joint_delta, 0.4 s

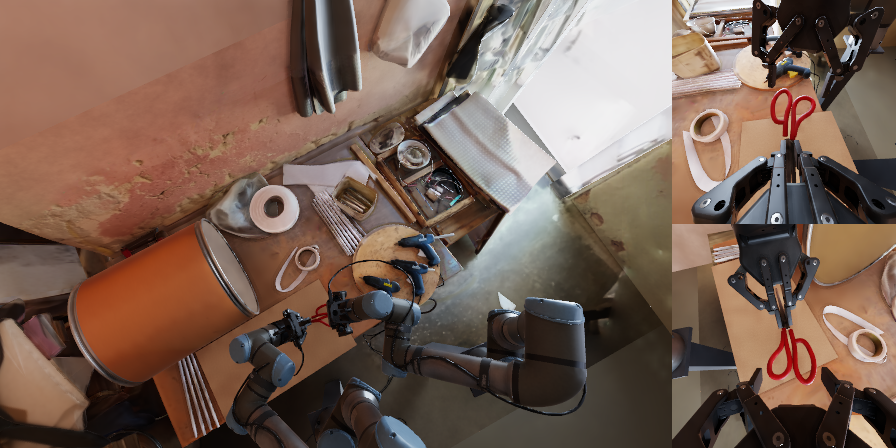R joints -30 -103 -114 -28 99 -17, 381 179 161, 9 45 -89, 98 -20 0, 88. L joints -51 -83 -128 -81 60 131, 389 276 145, 4 -61 -79, -100 -6 0, 15. Camera 345 183 1400, 27 -10 -96, -34 -94 0

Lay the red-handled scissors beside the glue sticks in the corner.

R431426666294511241460 L581528471495504512485
